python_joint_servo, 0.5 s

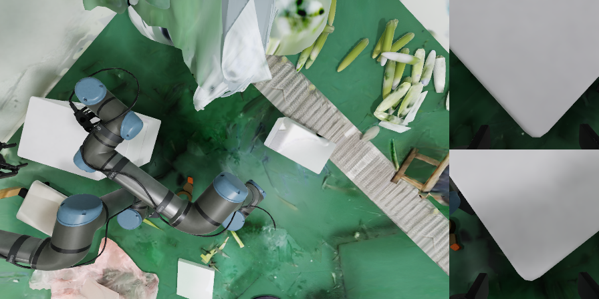R joints -41 -115 -55 -100 110 -77, 465 224 628, -26 24 -93, 80 59 -7, 87. L joints -17 -96 -76 -116 75 134, 329 616 622, 16 -40 -90, -87 -49 7, 87. Camera 452 -213 1565, -10 0 -99, 1 -100 0
right.servo_j([-0.713, -2.001, -0.967, -1.752, 1.913, -1.341])
right.gripper.move(0.087)
left.servo_j([-0.303, -1.683, -1.330, -2.021, 1.303, 2.347])
left.gripper.move(0.087)

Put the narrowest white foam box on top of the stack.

right.servo_j([-0.706, -2.014, -0.901, -1.803, 1.913, -1.333])
left.servo_j([-0.309, -1.685, -1.276, -2.073, 1.302, 2.338])
left.gripper.move(0.088)
